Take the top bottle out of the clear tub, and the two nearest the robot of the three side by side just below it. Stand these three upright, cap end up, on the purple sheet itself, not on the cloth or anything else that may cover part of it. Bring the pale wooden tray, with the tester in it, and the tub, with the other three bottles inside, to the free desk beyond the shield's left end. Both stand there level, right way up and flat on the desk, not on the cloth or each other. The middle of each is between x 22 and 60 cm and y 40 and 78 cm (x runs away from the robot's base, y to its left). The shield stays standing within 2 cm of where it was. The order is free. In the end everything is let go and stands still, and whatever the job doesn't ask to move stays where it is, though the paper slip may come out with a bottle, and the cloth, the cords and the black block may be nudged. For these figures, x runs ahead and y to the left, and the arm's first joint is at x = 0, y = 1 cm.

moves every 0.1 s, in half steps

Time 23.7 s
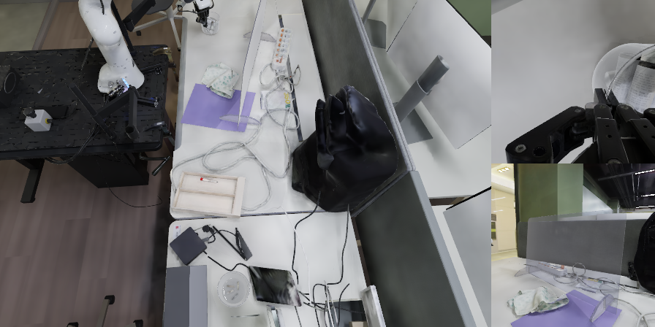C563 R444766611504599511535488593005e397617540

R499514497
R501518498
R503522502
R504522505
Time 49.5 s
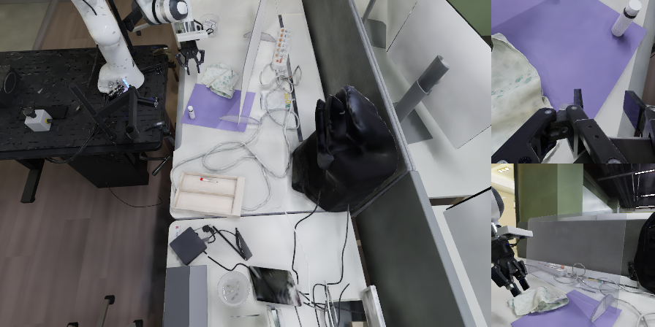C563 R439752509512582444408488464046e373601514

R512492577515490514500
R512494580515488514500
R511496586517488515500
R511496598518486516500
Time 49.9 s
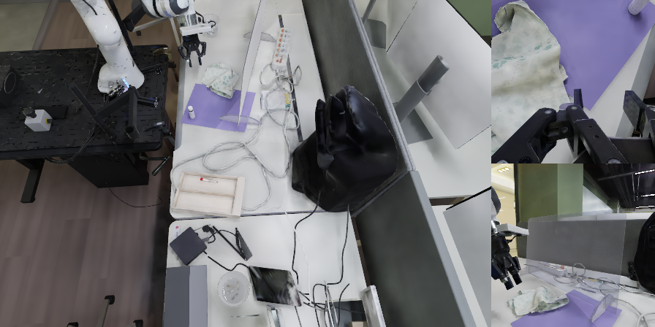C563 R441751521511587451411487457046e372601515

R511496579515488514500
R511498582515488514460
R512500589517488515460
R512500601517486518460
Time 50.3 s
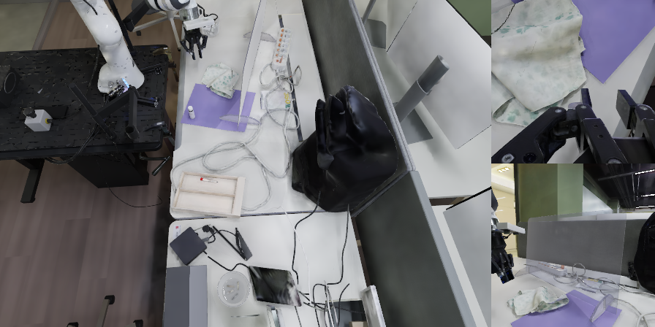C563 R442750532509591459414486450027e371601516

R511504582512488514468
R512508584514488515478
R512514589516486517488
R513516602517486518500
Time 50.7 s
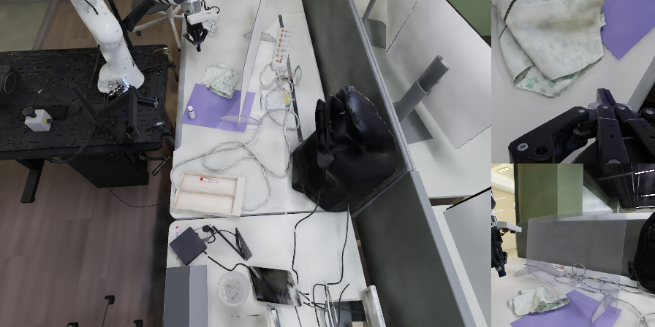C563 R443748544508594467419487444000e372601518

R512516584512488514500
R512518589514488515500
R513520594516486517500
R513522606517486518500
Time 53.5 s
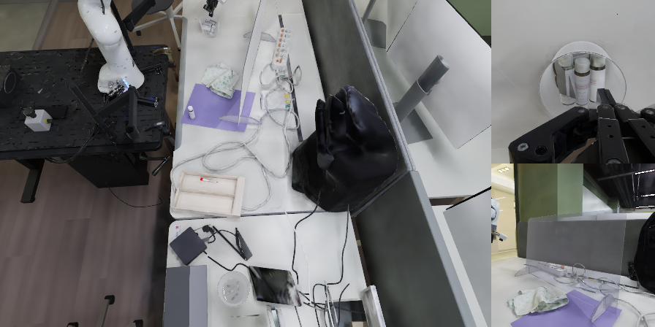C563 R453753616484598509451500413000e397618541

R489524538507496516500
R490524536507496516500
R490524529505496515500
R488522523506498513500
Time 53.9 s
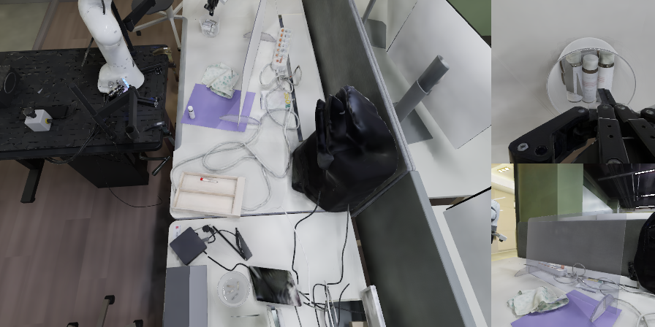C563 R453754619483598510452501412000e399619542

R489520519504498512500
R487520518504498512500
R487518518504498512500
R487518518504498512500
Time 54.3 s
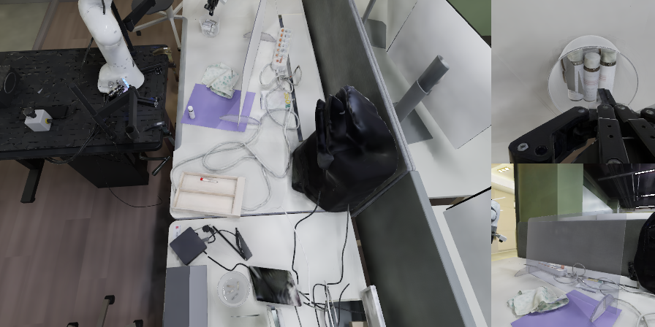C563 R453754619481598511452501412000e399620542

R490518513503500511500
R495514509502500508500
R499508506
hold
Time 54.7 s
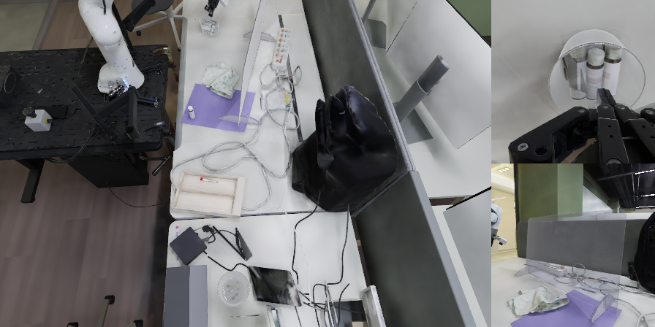C563 R452757621477596512452500412000e402622543

hold
R498494499
R498496496
R498496496
R498496496
R499496495
R499496495
R498496496
R498496496
R498498496
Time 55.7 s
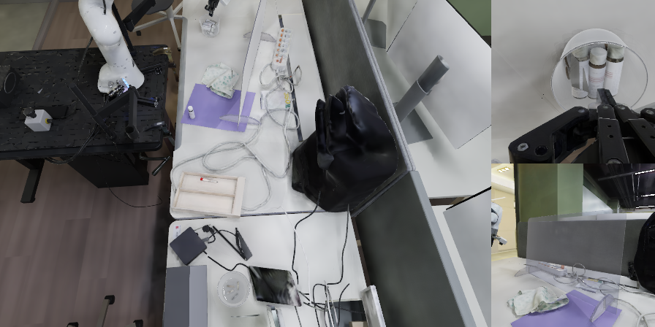C563 R452756621476596513453500412000e402623543

R498498496
R498500496
R496500495
R496500495
R498500496
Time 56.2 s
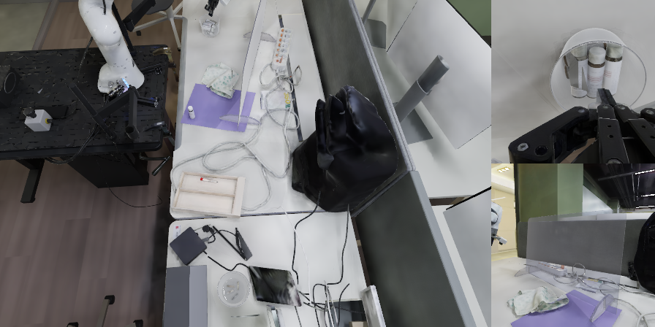C563 R452756621476596512453500412000e402622543

hold
hold
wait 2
R478514510503498507500
R455526520506496513500
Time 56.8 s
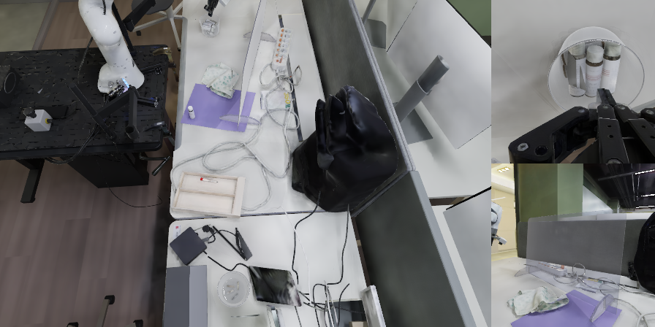C563 R450756621475596513453499412000e402622543

R440544527510494518500
R439558531510492518500
R458554526511494513500
R479558523508496507500
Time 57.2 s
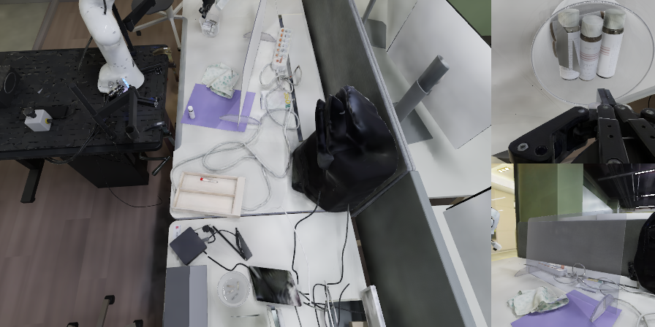C563 R441762623467593514455498411000e403624544

R493558519507498504500
R500556519506498501500
R502552520506498501500
R506548520507498500500
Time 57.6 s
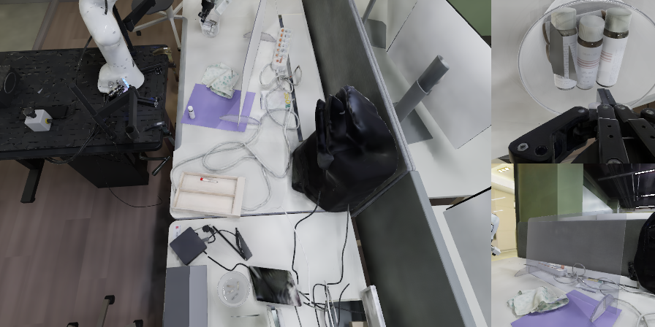C563 R439768623466593514455497411000e406627545

R508542521507498500500
R510534522505500499500
R513530522505500499500
R513530522505500499500
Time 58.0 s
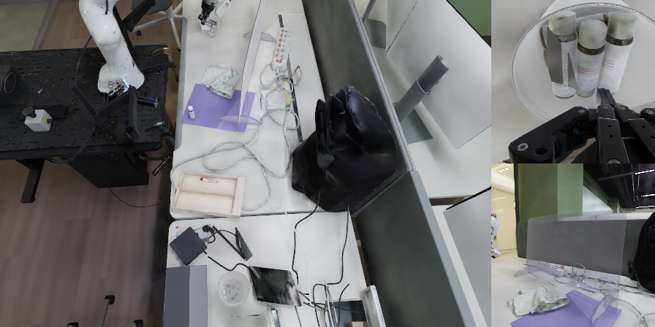C563 R439771623466593514455497411000e407629546

R513534522
R513538522
R511534521
R511528521
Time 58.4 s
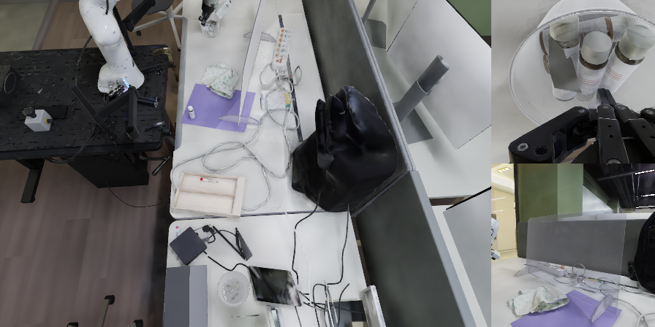C563 R439773623466593515455498411000e408630546

R511522521
R513518522
R513518522
R512516519
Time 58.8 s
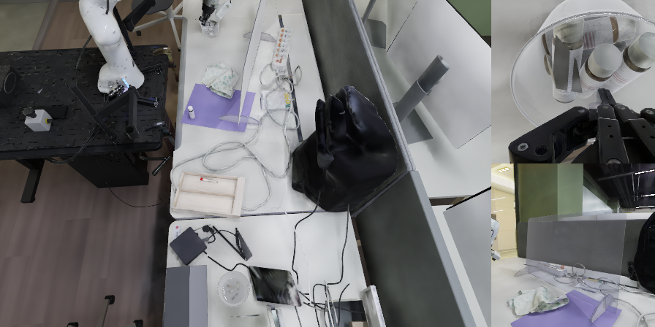C563 R439774624466593515455498411000e408631547

R510514515
R508512510
R504510505
R502510501
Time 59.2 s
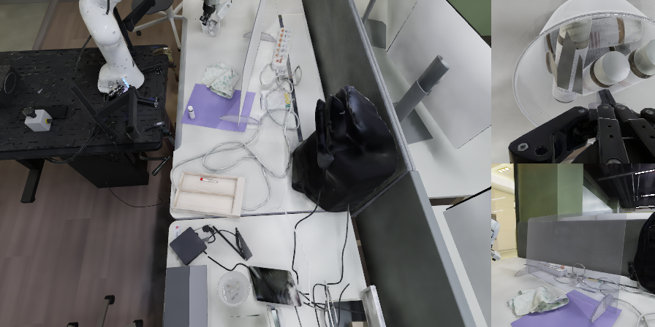C563 R440774626466593516455500411000e409632547

R503510499
R501510498
R503488499
R504468498
R507448497498500496500
R507430492495500492500
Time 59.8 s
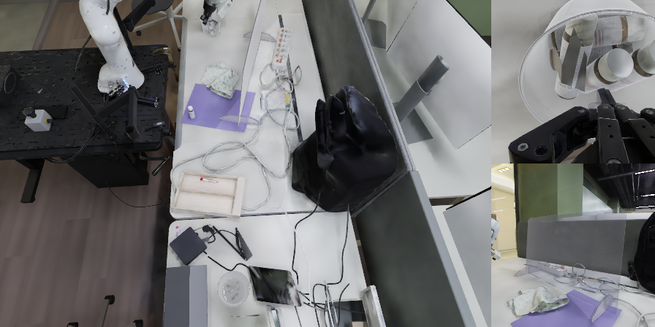C563 R441773627467593518455501411000e409631547

R509420485488500481500
R507416476481500470500
R508432463475500464500
R510450457475502464500
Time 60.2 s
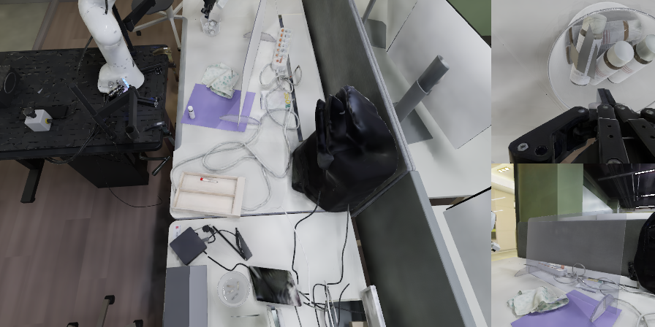C563 R445764628478597513457502410000e404627547

R511466455477502468500
R513476456481504474500
R514480457486504477538
R512480461486504480538
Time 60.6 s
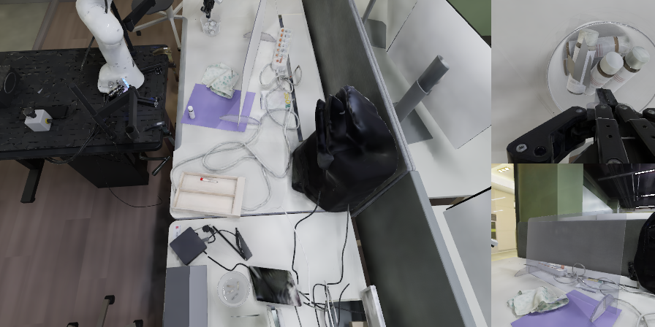C563 R448763626489599506457501410008e399624549

R511478462486504480535
R510476464486504480525
R508476467488504481515
R501476471492504486505
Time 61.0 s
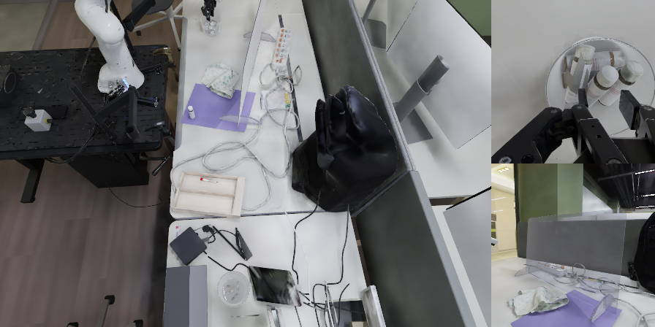C563 R451763624495600502457500410038e397623549

R498478473495504490500
R495478474495504492500
R494478475495504492500
R492478474495504492500
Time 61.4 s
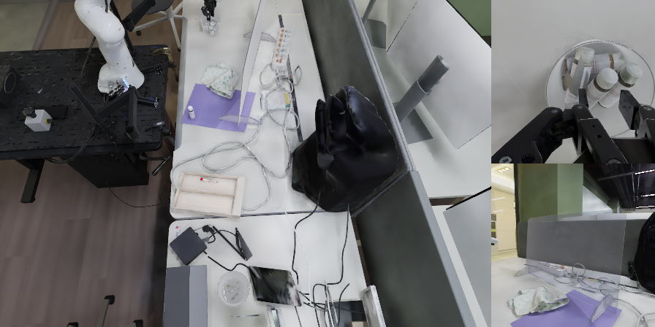C563 R451762624497600502457500410038e397623549

R491478476495504492500
R492480479496504495500
R492484486
R496492491
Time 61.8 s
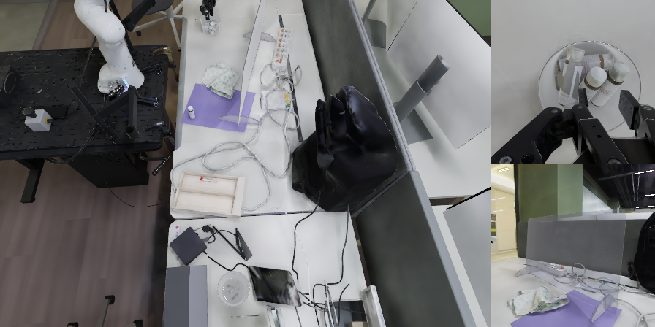C563 R450760621499600500456500410038e394620548

R499500495
R501504498
R503506502
R504504505
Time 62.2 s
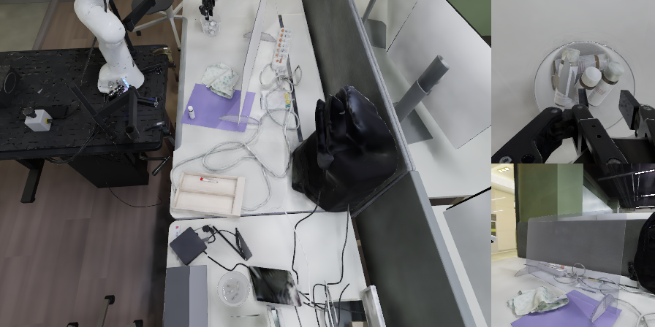C563 R450759620499600500455500411038e394620548

R503504507
R503504507
R503504507
R503504507
R503504507
R503504507
R503504507
R503504507
R502502504
hold
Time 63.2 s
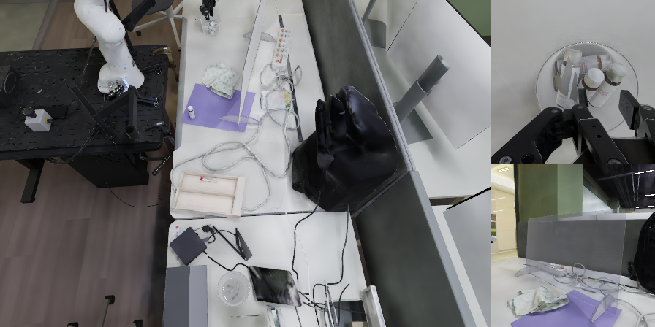C563 R450760621499600500455500411038e394620548

hold
hold
hold
R500500500498510503495
R502502501497520510495
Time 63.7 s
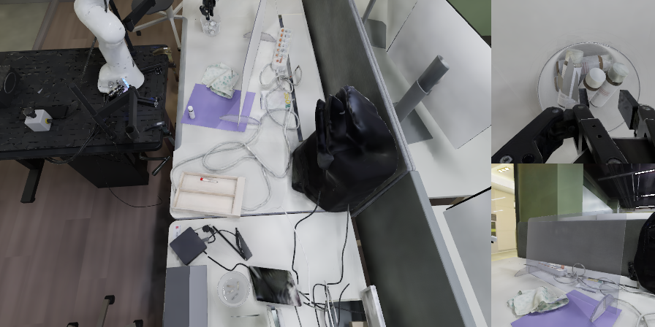C563 R450760621499600500454500411035e394621549

R504504500493532515500
R504506500492540521500
R508508502493546524500
R508508502493548526500
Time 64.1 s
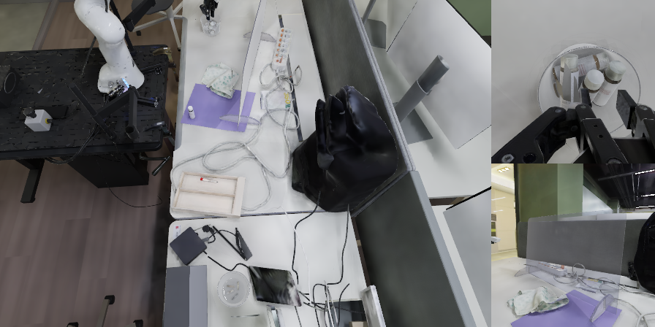C563 R451760621492600497439493421033e397623550

R509510505493550526500
R508510507493550526500
R505510508493544524500
R502510508495536520500
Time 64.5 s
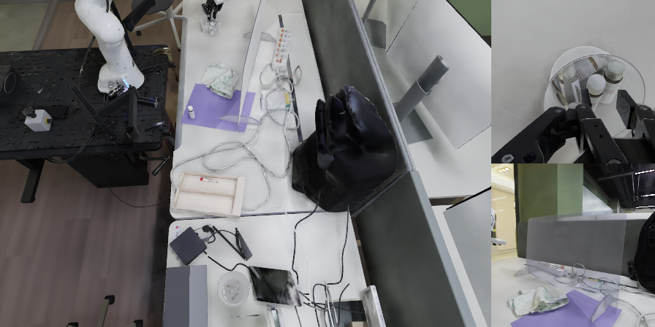C563 R453762621481598497425483436033e401627551

R496510507498526515500
R492512505498518511500
R489514503499512509500
R489514503499508509500
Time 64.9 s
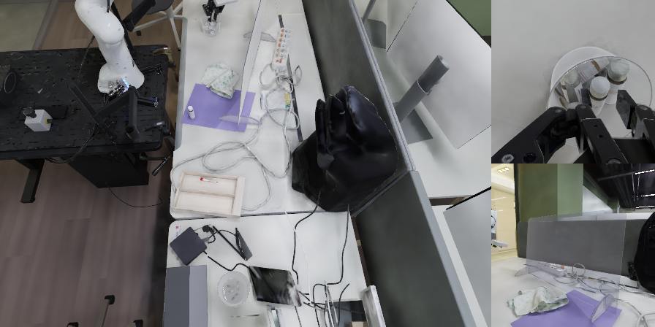C563 R453765622478598497421481442033e402629552

R487516502500506507500
R487518502500506507500
R488516504501504505500
R490516505501504505500
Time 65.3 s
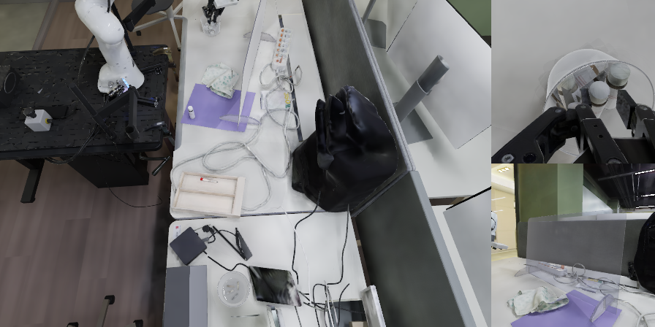C563 R452767621477597496421479443033e403631553

R489516507502504504500
R490518508502504504500
R490518508503504502500
R492516509503506502500
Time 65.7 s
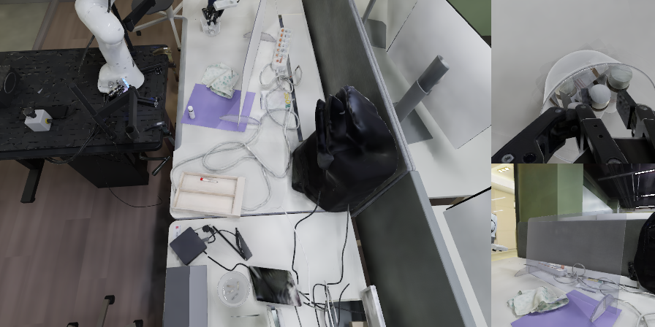C563 R451770621476597496421478443033e404632553

R492510509503506502500
R493508508503504502500
R494508506503504502500
R494506506503504502500
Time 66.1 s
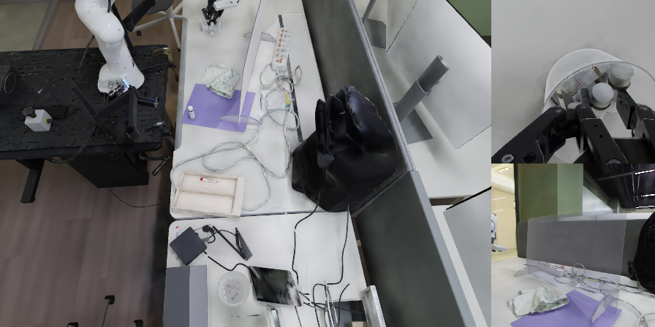C563 R451770621476597496421478443033e404632553

R495506504503504502500
R495506504
R496504502
R497504501
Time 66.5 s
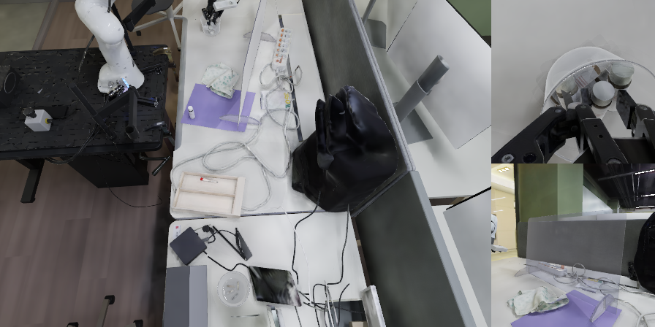C563 R451770622476597497420478444033e404632554

R498504499
R498504499
R497504498
R498504496500500500467
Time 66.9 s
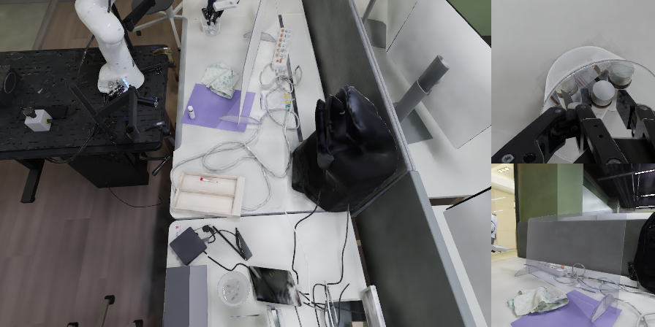C563 R451770622476597498420478444031e404632554

R498504496500500500467
R498504496500498500470
R498500496500498500478
R498500496500498500478
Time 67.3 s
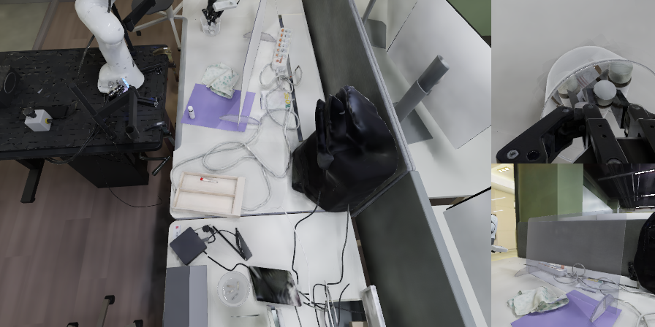C563 R451771622476597498420479444022e404633554

R498500496500498500479
R498500496
R498500496
R498500496
R498500496
R498500496
R498500496
R498500496
R498500496
R498500496
R498500496
R498500496
R498500496
R499482486
R502464478
R503436476
R504410474
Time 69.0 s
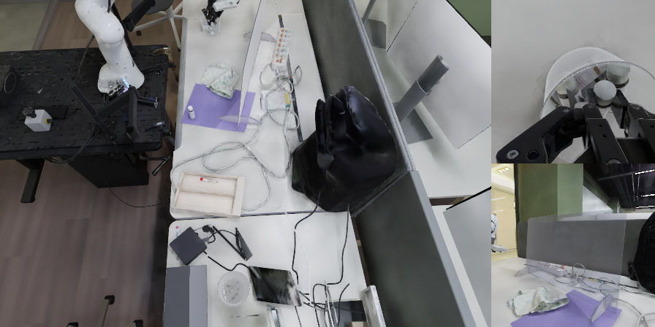C563 R451769622476597498420479444022e404631553

R503382476
R497364477
R491352457495500501490
R487348433491502499490
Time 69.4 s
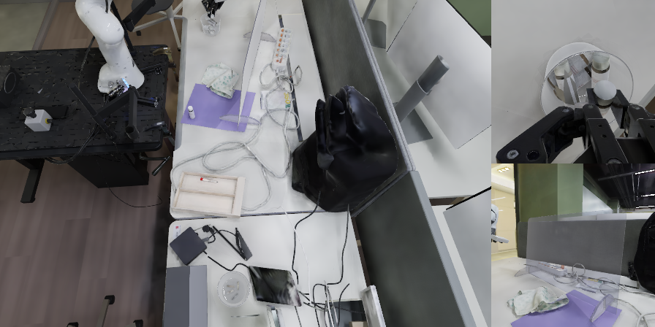C563 R452755620476597499420480444022e399624548

R484386406486506496490
R484424387481508493490
R485458374476510490490
R484474395477508491490
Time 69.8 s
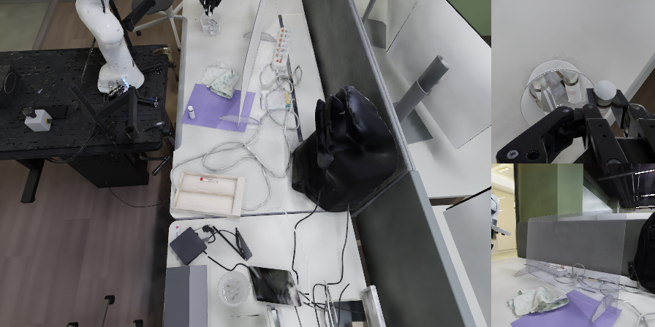C563 R451746608478597493418478447022e393616541

R487478398478508489490
R491476399479510488490
R496476390479512485490
R499474408482510484490
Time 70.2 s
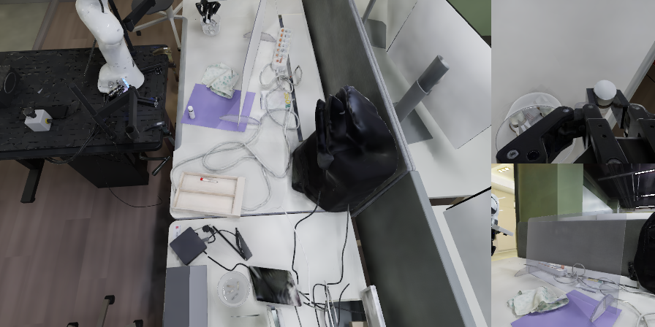C563 R449747594480597485416476451022e390613538

R500474407483510482490
R500474404483510482490
R500474395481510481490
R500474411483510482490
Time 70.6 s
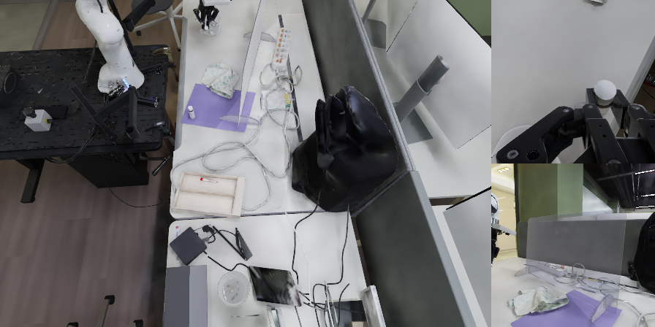C563 R448748582485596478413476456022e387610535

R501474409483510482490
R501474405483510482490
R502476396481510481490
R504474412484510483490
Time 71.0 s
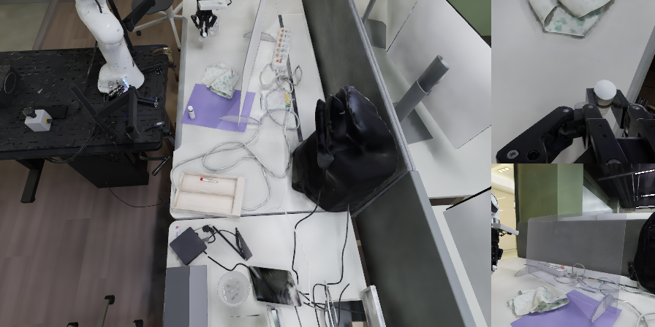C563 R447749569488595470411477461022e384608531

R503474410483510482490
R505474407483510482490
R506476398482510480490
R506476413485510482490
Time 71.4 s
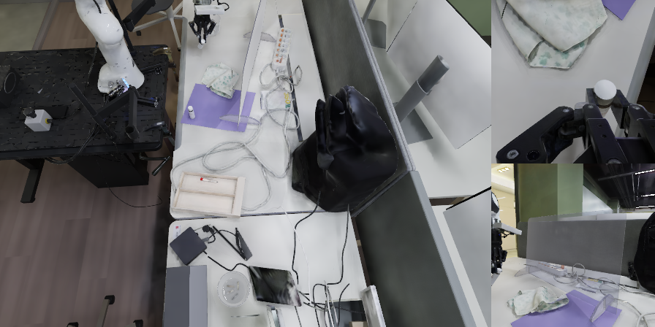C563 R446749557491592463409477465022e382606528

R504476412484510481490
R505474407484510481490
R506476398482510480490
R507476415485510482490
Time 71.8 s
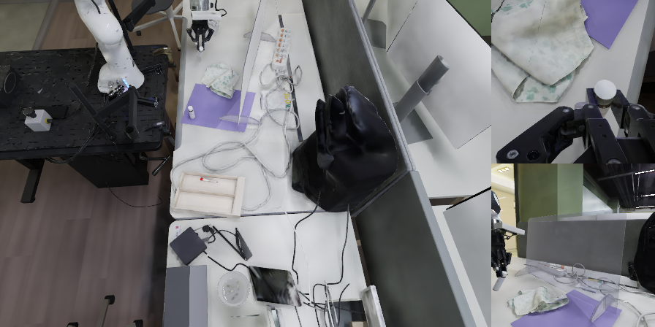C563 R444750544494589456407479470022e380605525

R506478413484510481490
R505478410483510478490
R504480400481510477490
R506480417486508480490
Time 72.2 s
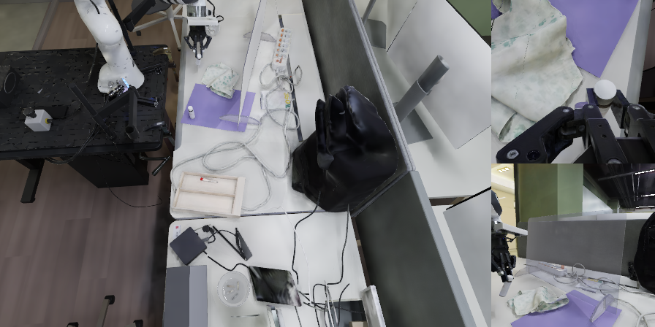C563 R443751532497585448405482475022e379604523

R504480416486510480490
R504482412485510479490
R503484402483510478490
R504484416484508481490
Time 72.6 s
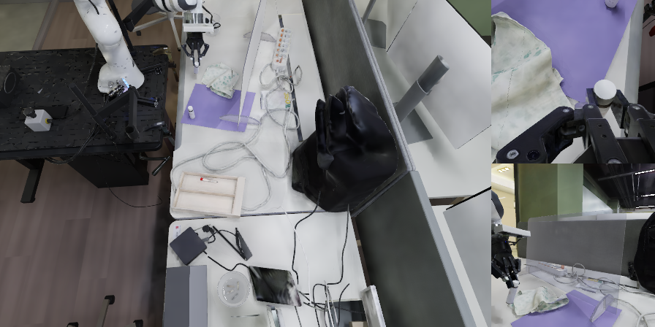C563 R440752520499581442403484480022e379603521

R502484415485508479490
R503486413485510479490
R502488403483510478490
R505486419486508480490
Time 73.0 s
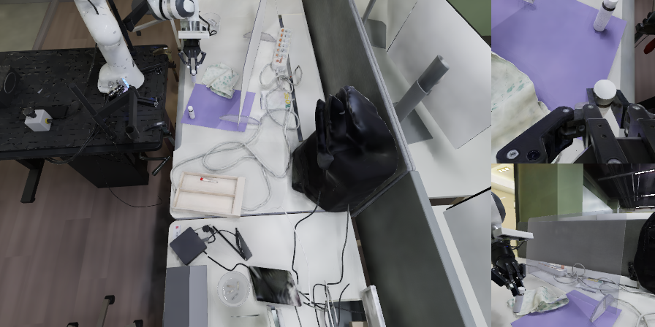C563 R438754508501576435402487484022e380603520

R504490416485508479490
R505492414483508478490
R502496403481510477490
R508496418484508481490
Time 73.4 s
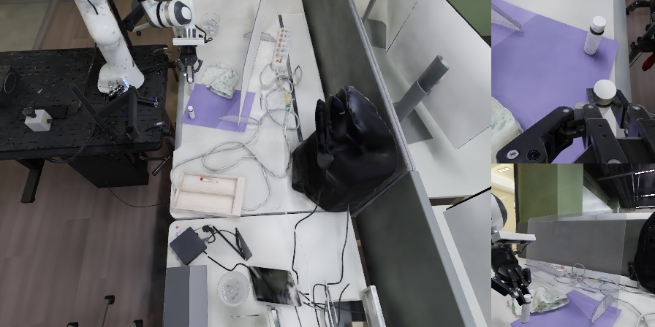C563 R434755496503571430401491488022e381604518

R510506422485508482490
R516512428487506483490
R516516430487506483490
R518514439490506485490
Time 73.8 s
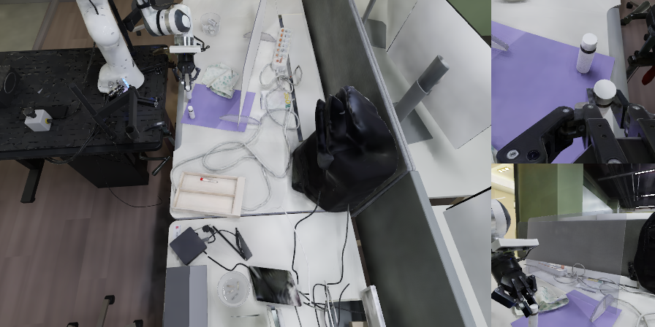C563 R432759487503567426401494490022e386605519

R523514451492504486490
R528514461494504487490
R534512467496502488490
R536508471497502486490
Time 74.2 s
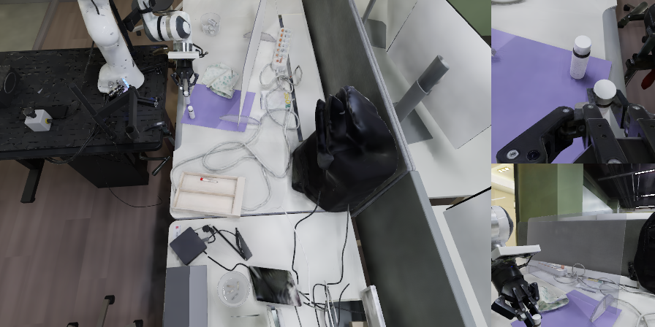C563 R430763483503566425401494492022e390608520

R540506473497502486490
R542504474497502486490
R542504474496500488490
R542504474496500488490
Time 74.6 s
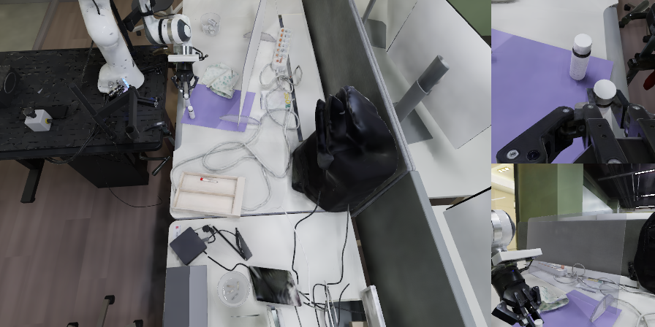C563 R430765481503566425400495492022e393609521

R542500476497500489490
R542496481497502489490
R543490484498502487490
R543488484497502486490
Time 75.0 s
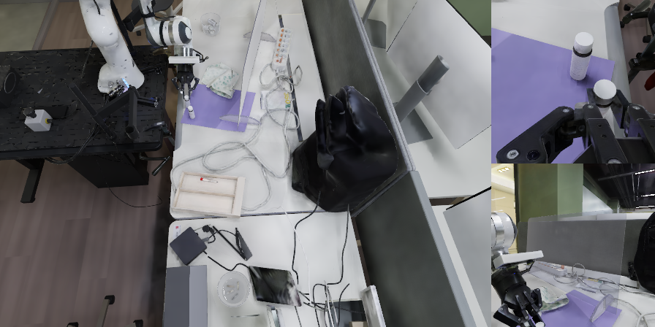C563 R430766480502566425400494492022e395610521

R540486484497500486490
R540486484497500489490
R533488485496500491490
R523490488497500493490
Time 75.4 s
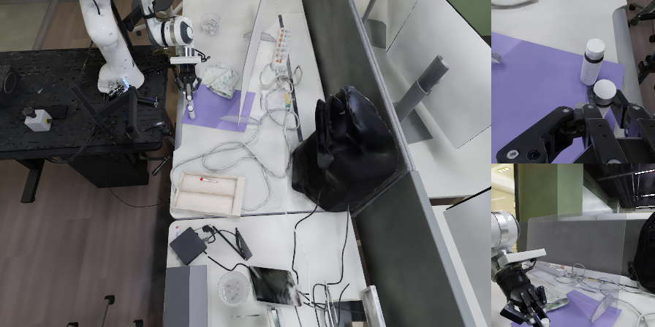C563 R435766479505566425400499492022e396610520

R511492493
R502494497
R498496499
R497496501
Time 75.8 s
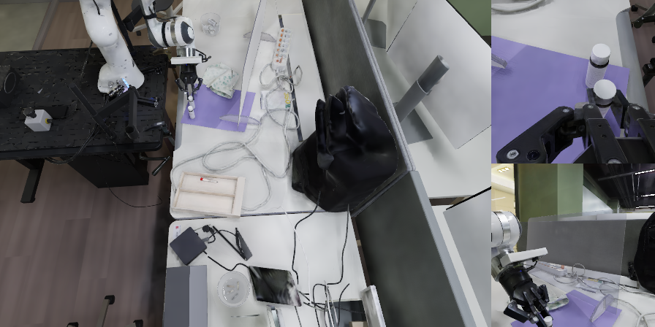C563 R436765478506565424400500492022e396610520

R497498501
R498498503
R498498503
R497500505
R498500503
R498500503
